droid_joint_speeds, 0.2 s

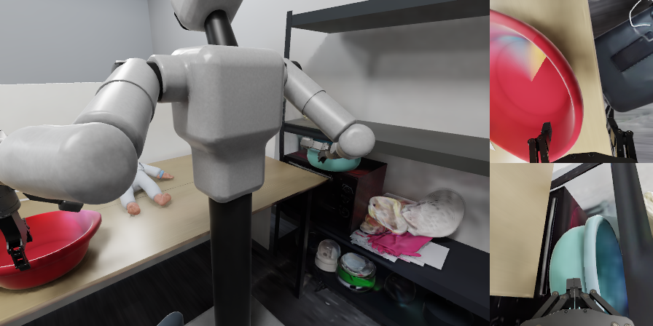R joints -57 3 54 -101 -28 -18 6, 107 -642 149, 75 -56 -36, 6 -48 87, 0. L joints 75 28 -62 -125 28 -30 -63, 133 478 144, 30 -6 -95, -94 16 -31, 72. Camera -569 427 535, 71 -62 -33, -66 -75 0

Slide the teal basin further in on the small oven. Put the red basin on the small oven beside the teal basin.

[0.07, 0.22, -0.05, 0.80, -0.56, -0.07, -0.82, 1.00, -0.09, -0.05, 0.00, 0.00, 0.00, -0.03, -0.07, 0.00]
